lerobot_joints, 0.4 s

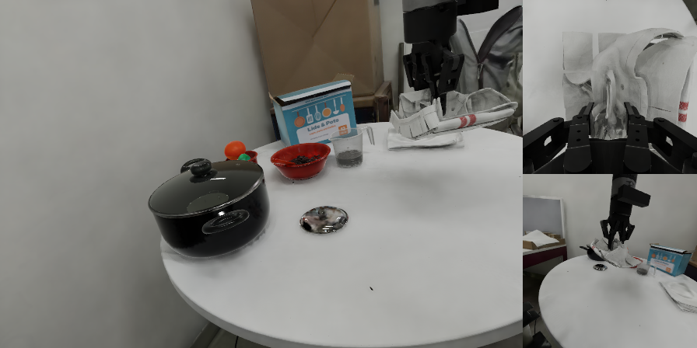R joints -208 -76 119 -133 -90 96, 493 -108 195, -1 0 -100, -84 55 1, 33. Camera 225 455 365, 76 -52 -38, -62 -75 -22
{"j1.pos": -207.7, "j2.pos": -75.8, "j3.pos": 119.3, "j4.pos": -133.1, "j5.pos": -90.1, "j6.pos": 95.5, "grip.pos": 38}

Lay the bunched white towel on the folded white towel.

{"j1.pos": -217.1, "j2.pos": -66.1, "j3.pos": 103.9, "j4.pos": -127.6, "j5.pos": -89.8, "j6.pos": 101.8, "grip.pos": 0}
